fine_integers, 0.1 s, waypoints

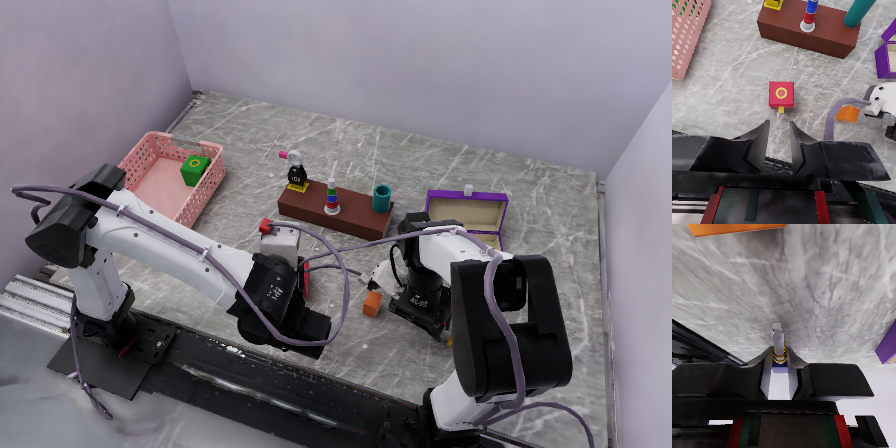R 189 -262 32, -2 -10 -100, 98 -21 0, 22. L 142 18 113, 82 20 -54, 23 -97 0, 33. Camera -211 -204 799, 59 21 -78, 33 -95 -1
18860,-26224,3152,23903,19364,-1193,2243,14230,1778,11277,-26455,-3172,-14441,3313

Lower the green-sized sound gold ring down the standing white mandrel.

18892,-26117,3272,23859,19429,-1239,0,14341,2053,11470,-26431,-3272,-14422,3360
